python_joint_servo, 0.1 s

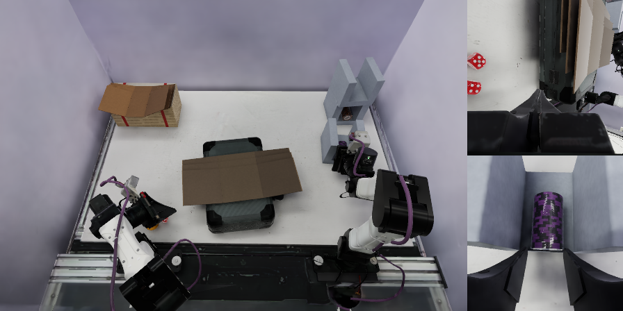R joints -13 87 22 36 -6 -3, 354 -364 45, 87 -8 -48, -9 -100 -1, 49. L joints 43 38 18 -60 61 11, 141 239 97, 66 -58 -48, 8 -58 81, 0. Camera -203 21 949, 54 2 -84, 0 -100 -2
right.servo_j([-0.223, 1.513, 0.379, 0.628, -0.109, -0.054])
right.gripper.move(0.049)
left.servo_j([0.744, 0.662, 0.316, -1.048, 1.070, 0.188])
left.gripper.move(0.000)

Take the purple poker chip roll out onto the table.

right.servo_j([-0.218, 1.519, 0.399, 0.637, -0.099, -0.040])
right.gripper.move(0.048)
